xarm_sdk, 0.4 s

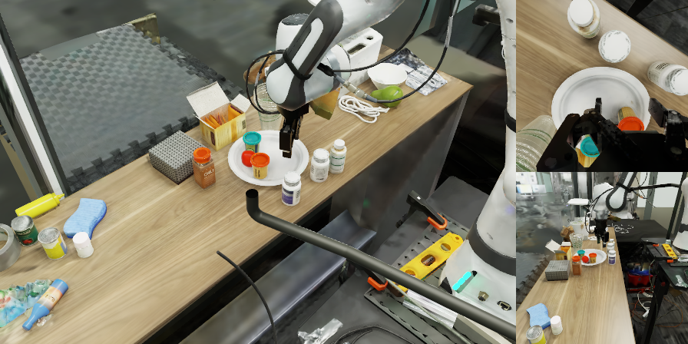R 527 2 101, -2 0 -100, -50 87 1, 64. Camera -88 680 912, 52 -48 -70, -68 -73 0
arm.set_servo_cartesian([527.1, 2.2, 100.6, 179.5, -0.7, -150.2])
arm.set_gripper_position(666)

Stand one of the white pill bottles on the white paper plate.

arm.set_servo_cartesian([482.5, -28.8, 109.7, 180.1, 0.0, -140.2])
arm.set_gripper_position(660)
